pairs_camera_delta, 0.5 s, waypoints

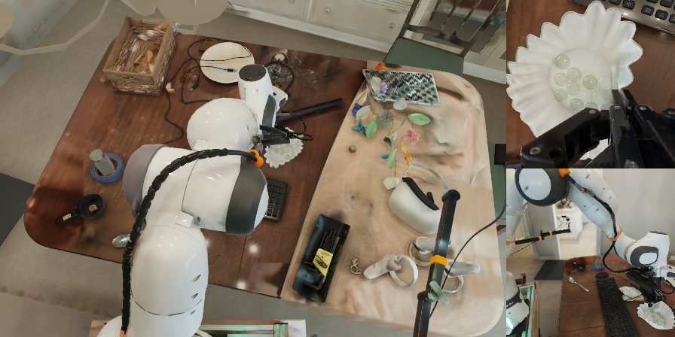R 44 -82 1171, 13 45 88, -99 9 10, 3. Camera 1130, 1 -45 -89

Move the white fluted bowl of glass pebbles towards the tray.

position x=+60 y=-17 z=+27 rotation rx=-1.1 ry=+19.7 rz=+35.1 grip=-3
